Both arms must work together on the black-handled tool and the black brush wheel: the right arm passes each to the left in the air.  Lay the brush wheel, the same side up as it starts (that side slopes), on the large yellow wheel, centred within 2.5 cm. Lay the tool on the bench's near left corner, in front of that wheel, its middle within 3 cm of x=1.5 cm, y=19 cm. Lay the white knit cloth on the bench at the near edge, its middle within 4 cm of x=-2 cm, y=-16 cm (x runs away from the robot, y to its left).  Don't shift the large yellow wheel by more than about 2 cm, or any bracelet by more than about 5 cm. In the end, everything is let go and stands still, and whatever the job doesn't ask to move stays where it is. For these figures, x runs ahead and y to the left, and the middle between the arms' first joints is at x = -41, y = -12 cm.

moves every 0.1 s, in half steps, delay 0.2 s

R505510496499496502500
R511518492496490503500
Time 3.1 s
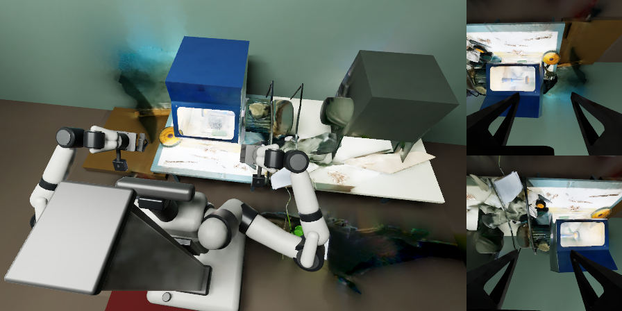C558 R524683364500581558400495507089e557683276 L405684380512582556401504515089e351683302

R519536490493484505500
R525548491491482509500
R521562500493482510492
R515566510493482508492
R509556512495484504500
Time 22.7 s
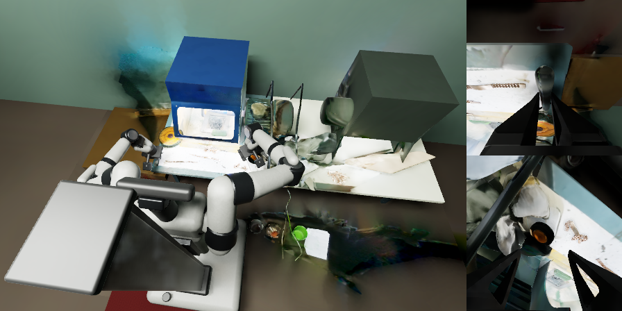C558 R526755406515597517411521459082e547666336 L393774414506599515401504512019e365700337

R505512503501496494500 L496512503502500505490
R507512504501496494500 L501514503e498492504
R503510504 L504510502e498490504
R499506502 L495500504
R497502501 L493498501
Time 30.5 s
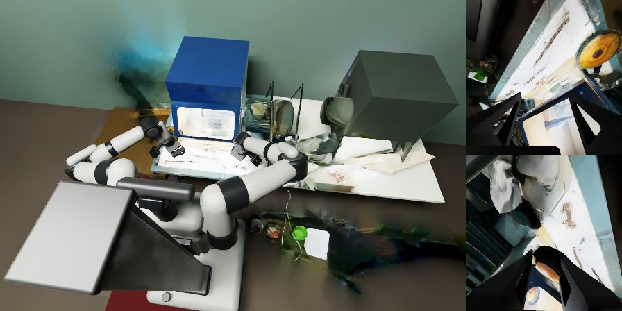C558 R511746407506589544439538431038e545649333 L434734405523593527447489584083e363677346

R445464500514472499490e483460498 L547476498518534501500e525356509
R441460504515472497490 L535468510520532502500e540344506
R424458511518468501490 L536452526527534501500
R427464504518468501490 L553452520526538498500
R460484499510482499490e477470505 L538470509514524499500
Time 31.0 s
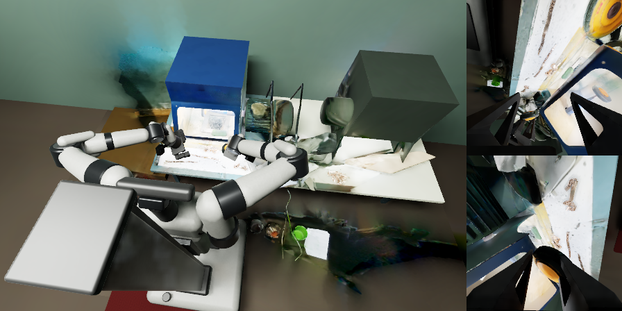C558 R498737407495583556457548424038e543642331 L444730404532589531473477593087e368652347

R462486498507486499490e470466509 L527480510512518502500
R462476511513484498490 L528486506513520500500e535456503
R456472515514482499490 L531486501513524500500
R474486506507488499490 L523484508509516500500
R474490502506490501490e474474506 L519488508507512499500
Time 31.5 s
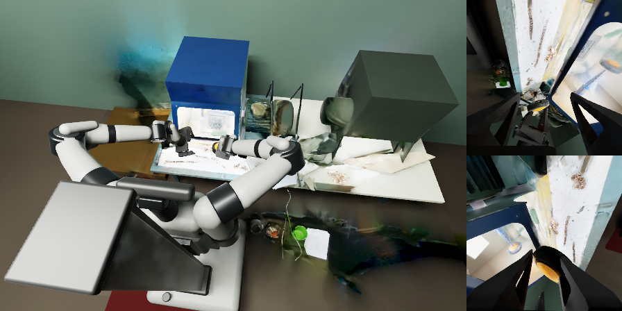C558 R487732407485578561471555422038e538636332 L453726403541585533493467594087e376637348

R477490501506490501490e468468505 L514496503506512501500e524476502
R478484506507492499490 L515496501508512502500e527476501
R480482512507494499490 L517490507509510500500
R485490508505496498490 L515492506507508499500
R485492506504494500490e470476504 L507498504504506500500
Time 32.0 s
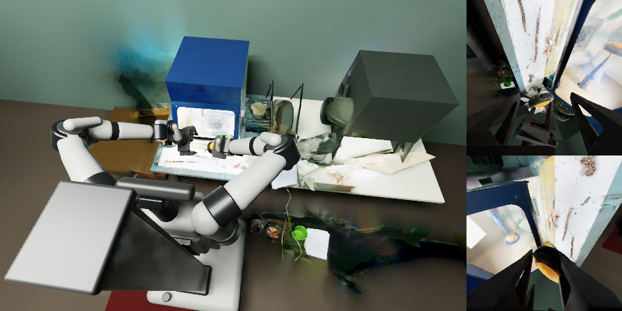C558 R481731406479576562477558422038e534632333 L457723404545583533503462592087e382632348

R485490506504494500490e464470503 L507500504504508500500e528476499
R489488508505496498490 L511496506506508501500e535472498
R486488508507496499490 L512492507506506501500
R494494503 L515490506504504500500
R495496502e486490501 L503498506
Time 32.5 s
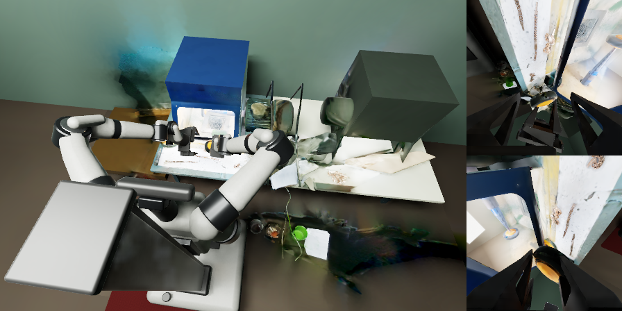C558 R478729407477574563481560422038e529628334 L459723403547582533508460591087e385628348

R496496503e486490501 L502500505
R498498504 L502500505
R500496504 L503500504
R500498504
R502500501
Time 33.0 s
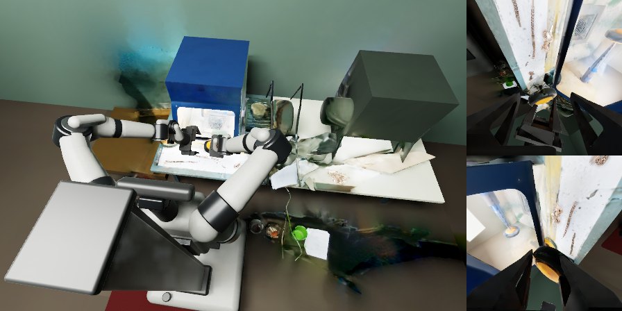C558 R477729407476574563482561423038e527627335 L460723403547582533509459591087e386628348

hold
hold
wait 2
L506504501
L515508501497498501500
L530514500495498502500
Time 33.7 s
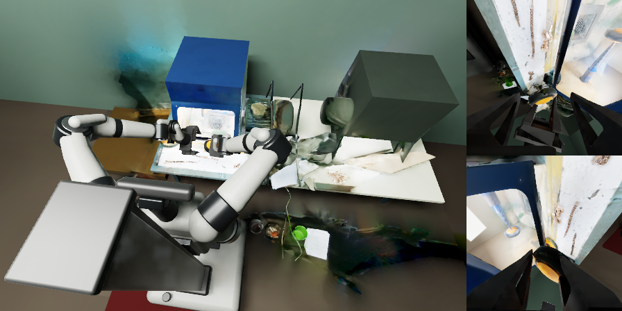C558 R478729408476573564482561423038e527627335 L460723404547582533509458590087e387628348

L539522496493498501500e551494523
L528518495e550486513
L524512497
L528506504
L524512502
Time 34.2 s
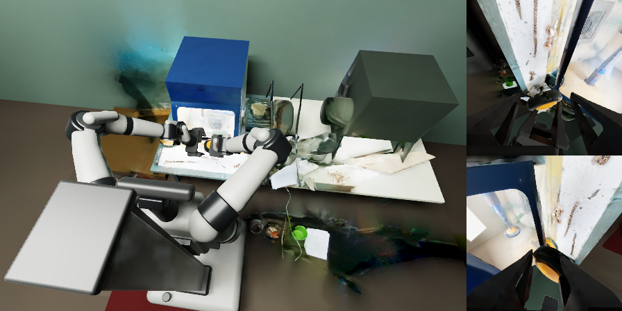C558 R478729408476573564482561423038e527627335 L466727404545583531508461592087e395627352

L521514495497500501500e536494508
L514512499e537490504
L509506500
L509496505501500498485
L501496507498498499485
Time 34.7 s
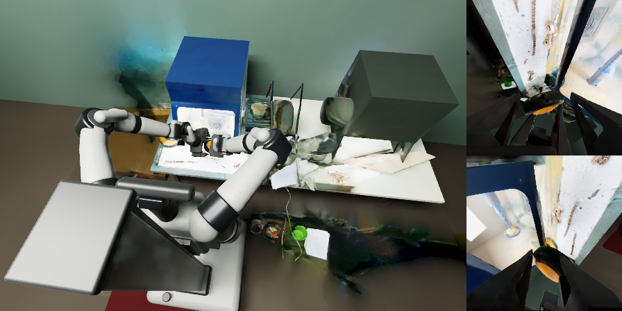C558 R478729408476573564482561423038e527627335 L470729405545584531508462592087e401627354

L502496505498500499492
L503496506498500499483e514492499
L503498504498502499483e517492498
L501498503500502500491
L499500497497500501460
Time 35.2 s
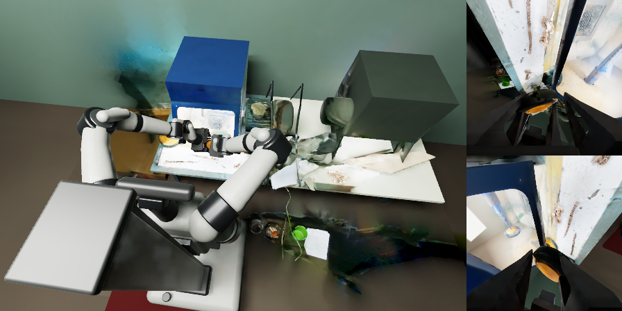C558 R478729408476573564481561423038e527627335 L472728407545583532507461592058e403627354

L497502496497500501460
L497502496497500501460
L496500498498500499463
L498500499498500499463
L496502498500500500463
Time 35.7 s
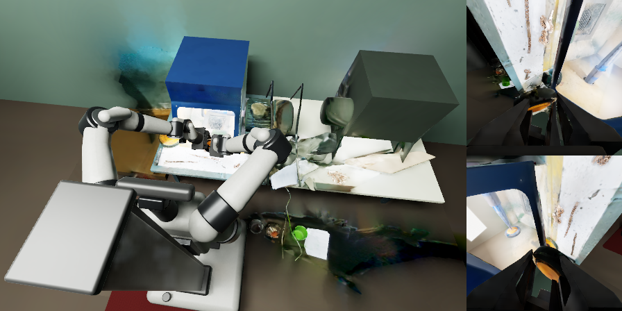C558 R478729408477573564481561423038e527627335 L472727408546583532507461592038e404626354

hold
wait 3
R500500500500500500540
R500500500500500500540
R500500500500500500536
R500500500500500500516 L504496500
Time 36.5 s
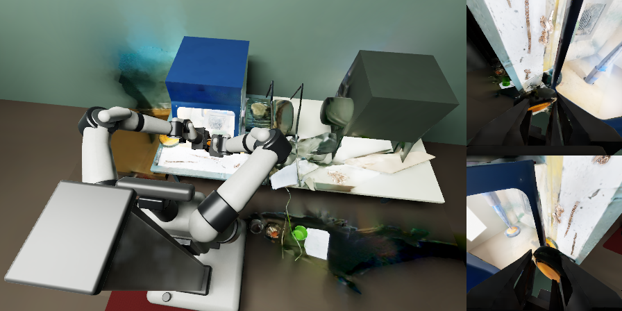C558 R477729408476573564481561423051e527627335 L471728407545583532507461592038e404626354

L504498500
L504498500
L504498500
hold
R513500498500502500500 L493496501
R525500495499504502500 L484496500498498499490
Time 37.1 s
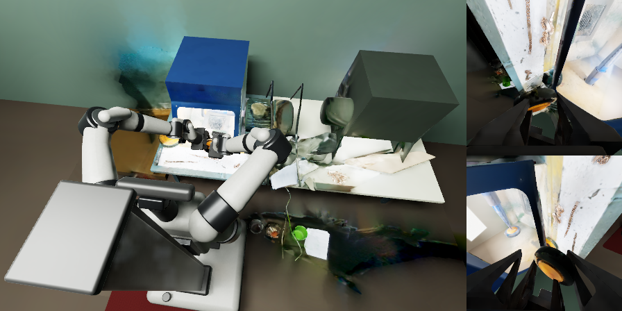C558 R477729408476573564481561423077e527627334 L471728407545583532507461592038e404626354

R544502490500514504500 L472494501498494499490
R558502486501522507500 L464494503499492497490
R549502486501532512500e522498476 L455498503499490497490
R538502489500538513500e521504482 L450498505499488497490
R526502489500538513500 L442502507498482495490
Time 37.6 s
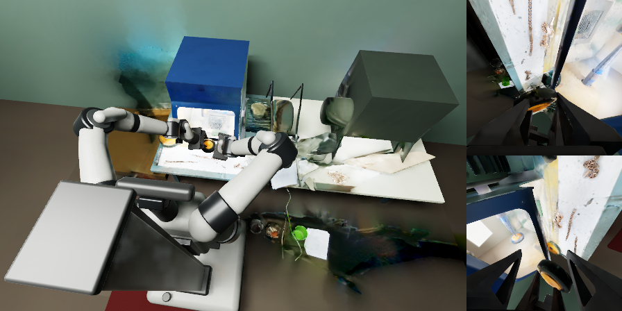C558 R486729406481572566471560426077e531626331 L467727407545583532504462592038e401625352

R525502491501538514500 L437508507499476493490
R526504489501538514500 L431514506499472493490
R526506489500540513500 L434516505498474492490e442518482
R525504491500540513500e531524489 L435514506499474490490e439522483
R522504489500538513500e532526488 L429518505498472492490
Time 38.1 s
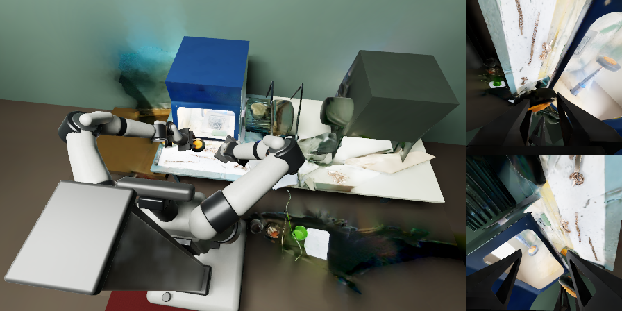C558 R492729404496570571441556441077e536628328 L453728408544581539487463592038e392625348

R526508485499540515505 L430520503498472492490
R528508486498540512505 L432518504498472492490
R524506490500538513500 L436518501498472492490
R520502493501538514500 L435518503498472492490e450524475
R524506490501540514500 L436518501498474492490e448528474
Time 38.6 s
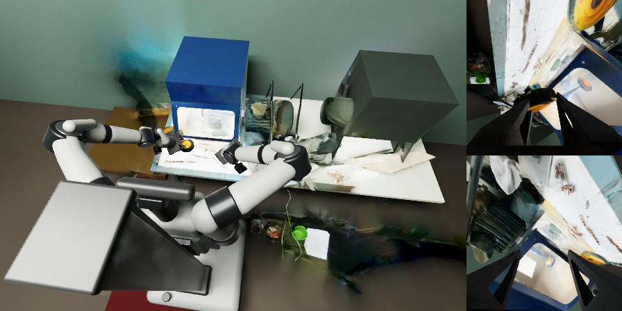C558 R498730401512571569419548465081e541633326 L438732409540579547464466587038e381629343

R525508488500540513500 L430520503497472494490
R524508490500538513500e523526492 L430522503497472494490
R524510490501538514500e523530492 L440520506498474492490
R527516488500540516500 L440520510499472493490
R528520486497540514500 L437522511499472493490e470524484
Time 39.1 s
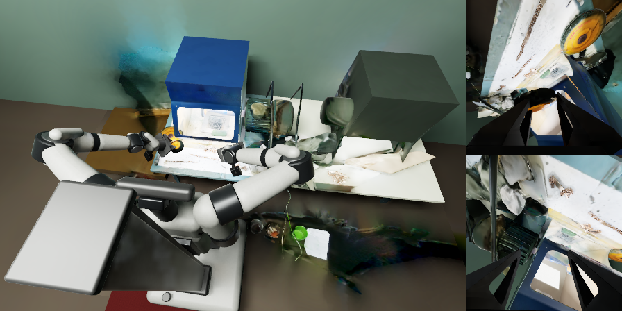C558 R503731400526572564407538495081e545637325 L424735410535577554444471578038e372633338

R526516489500540513500 L443522512498472492490e471526486
R526512494501540514500 L442522514497472494490
R528520490500540513500 L447528514497472494490
R528522490500538513500 L451524523498472495490
R529522493500538513500e515534497 L460522528499472493490
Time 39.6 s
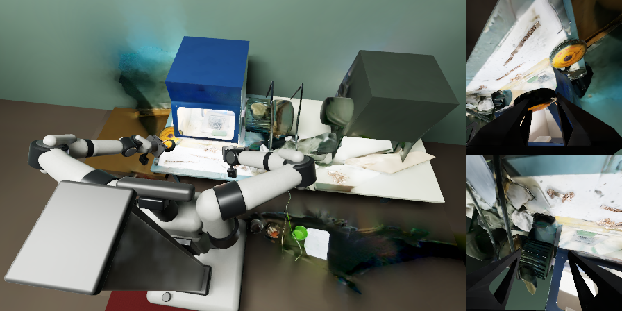C558 R510735398537576553407526528081e548642324 L412740413528576559426477564038e367638336

R533524493498540512500e515536497 L465522531498474492490
R533528490498542512500 L467526532498474492490
R529532488498540512500 L470528534499474493490
R533532490500540513505 L488530539499476493490
R531528497500540513505 L496532545498476492490
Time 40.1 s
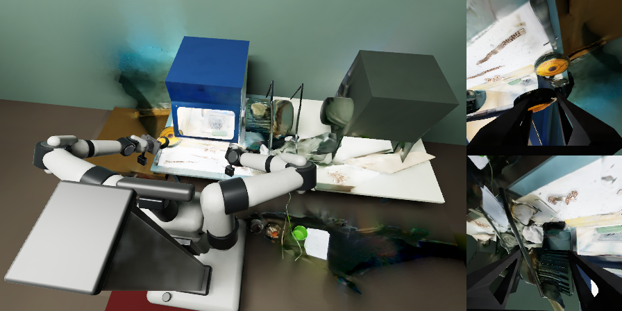C558 R515739397543581541418516555081e550649324 L402745419519575563413483547038e366642338

R531532494498538512500 L502532551498476492490
R532534495498540512500 L502534551498474492490
R529538493500540513500 L505536550498474492490e511550531
R530538496500540513500e509542500 L506536551497476494490e511554531
R528540495500538513500e507544499 L504548548495476493490
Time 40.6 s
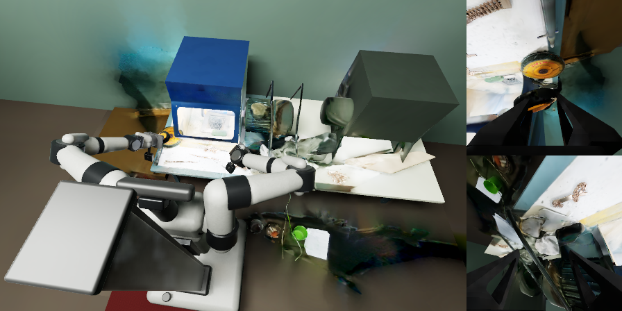C558 R523747396544586524443507582085e552656326 L400751433509574566403491524038e369651347

R527538492498536512500 L501558539494478494490
R521528491496524507500 L505542521496486495490
R515526494498520508500 L509534516497490496490
R516522500500524509500 L503532520499490497490
R519520503501524507500 L500530525499490497490
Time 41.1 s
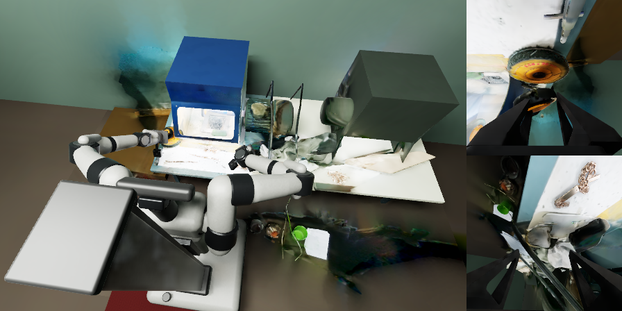C558 R529755395541590512465503594085e553663326 L401760443503575566400496508038e373662353

R508518498500514504500 L503526511496494498490
R503516499502512505500 L503522506498494499490
R505514503502512505500 L503518506
R510514503500512504500 L501520507
R506512501500510504500 L499518506500496500490
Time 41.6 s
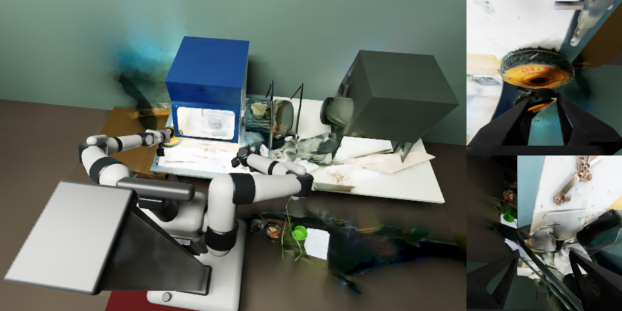C558 R533759395538592506482501598085e553667326 L402766447500576565400498502038e377668356

R504510502500510504500 L501514507
R504510502501508503500 L503510506501498498490
R504510502501508503500 L502510508
R502510501500508504500 L499512506500498500490
R501506503501506503500 L503508504
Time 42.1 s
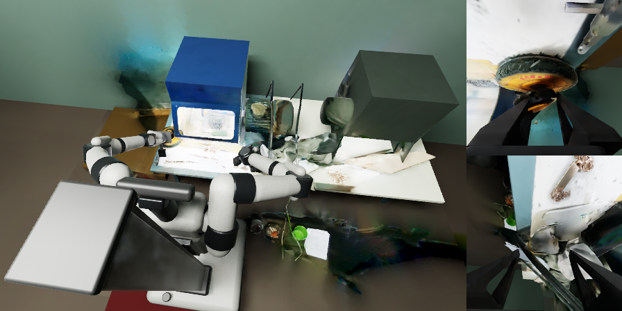C558 R535761395536593502490501599085e553669326 L401769449498576565400499499038e378671358

L504504500
hold
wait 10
R504512502 L500500500501500498533
R507524504 L499500502501500498533
R511540504 L499500502500500500530
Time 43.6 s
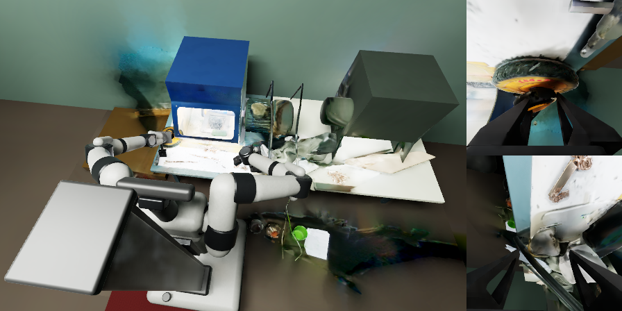C558 R535762395534594502493501600085e553671327 L402770449498576565400499498039e379672358

R513550505 L497500501500500500510
R512546502 L499492493
R511538501 L497482485
R507528504 L491468470496498500500
R506524506 L474456468495496502500
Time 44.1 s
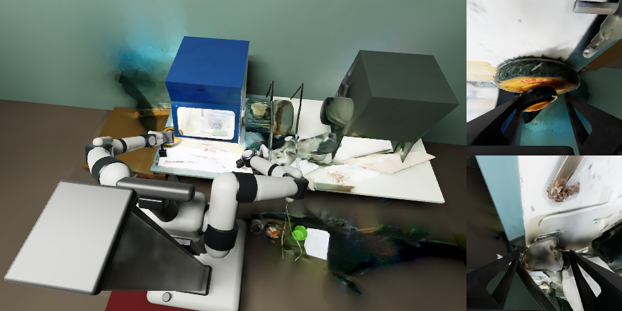C558 R538772396534594501494501600085e551676328 L403770448500576565400500500069e378671357

R503514504502498501460 L472442464492496502500
R499504502502498501460 L473440458487498502500
R499498502500498500460 L477450463488498501500
R500498500500498500460 L476450464490498501500
R500502496498498499460 L476454460487498502500
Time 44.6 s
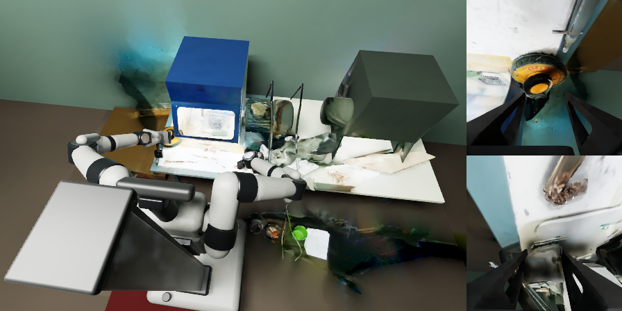C558 R539776397534594502494500600055e551679328 L401759440500580560400500500069e372660352

R502500496498498499460 L480456462487498502500e475464466
R501500498500498500460 L481460476490496501500e479474472
L485470478493496501500
L484482475493498501500
L490486476493498501500
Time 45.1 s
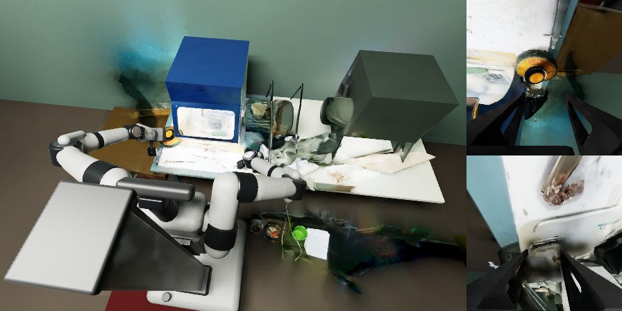C558 R539776397534594502494500600054e551679328 L398747433499584554400500499069e367651346

L491484484
L492486485496498500500
L491492484
L490494485496498500500
L494494485
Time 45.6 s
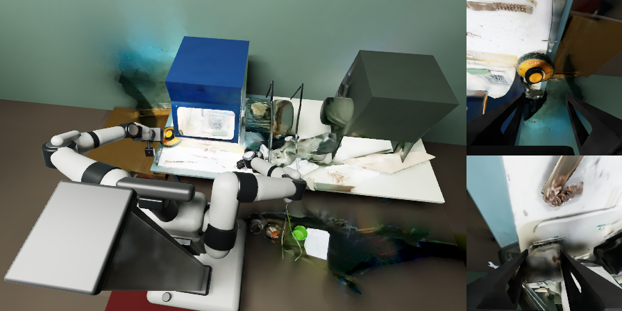C558 R539776397533594503493500600054e551679328 L397744430499586550400500499069e366648343

L494492485496500500500
L493496487
L494498490
L496502491
L498502492
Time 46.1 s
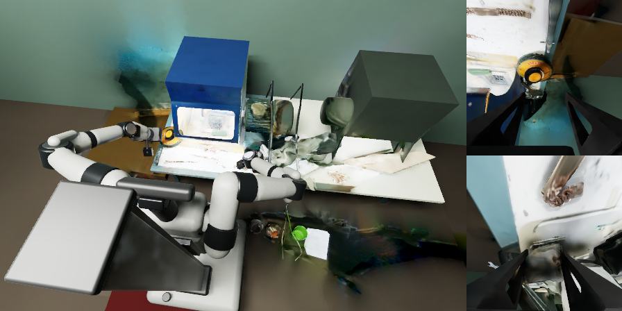C558 R539776397533594503493500600054e551679328 L396742428499587549400499499069e365646342

L498502492
L498502492
L497502494
L497502496
hold
hold
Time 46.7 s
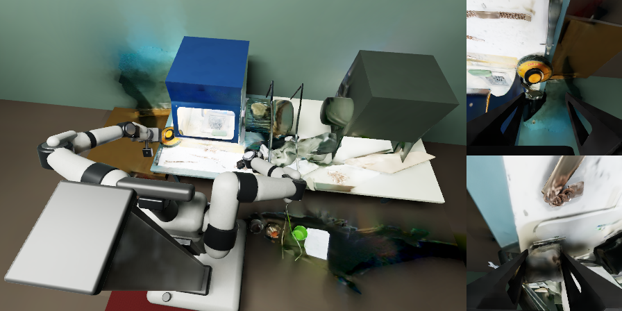C558 R539776397533594503493500600054e551679328 L396742427499587548400500499069e365646341

hold
R488494501
R476488503
R451478506
R438470510
R418464517
R418466512
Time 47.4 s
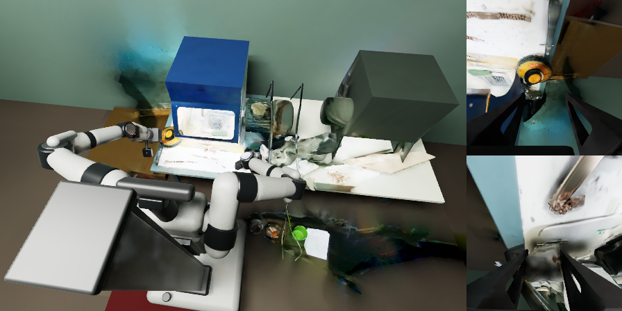C558 R535774396534594501494501600054e550678329 L396742427499588548400500499069e365646341

R420470504
R448480504
R444484506
R437484502
R416482500
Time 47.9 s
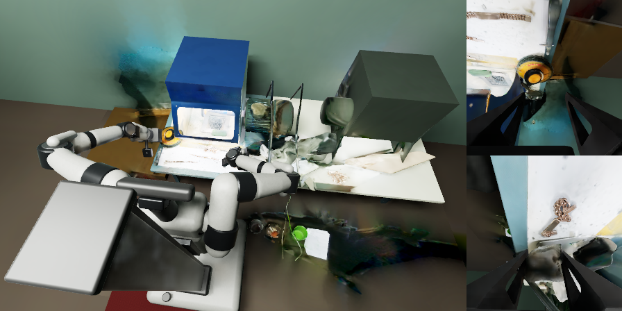C558 R519768397534594502493500600054e546678334 L396742427499588548400500499069e365646341

R432484504
R436488504
R432492499
R415494497
R437494502
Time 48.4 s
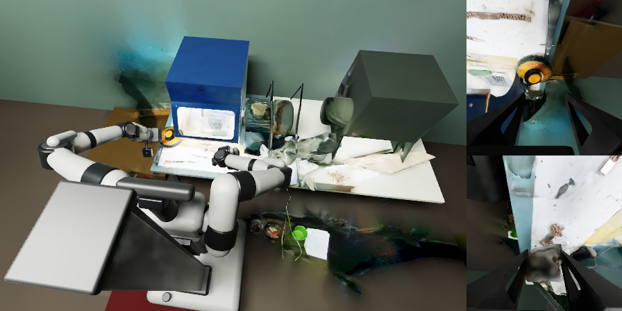C558 R505766396534594502494500600054e540680340 L396742427499588548400500499069e365646341

R442496503
R436500500e448494538
R421504496e436494543
R439496503
R455506507
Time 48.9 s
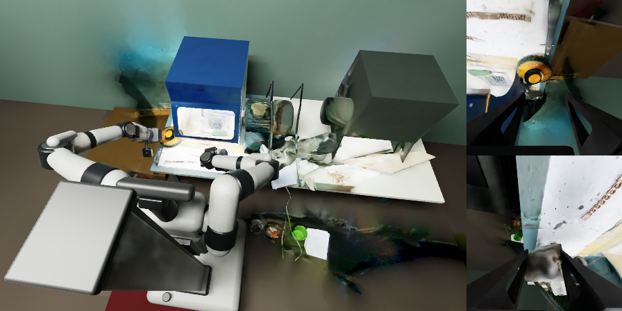C558 R490766395534594501494502600054e530682347 L396742427499588548400500499069e365646341

R466520504
R464524503
R461520497
R474518502e471504512
R484518505e475502509
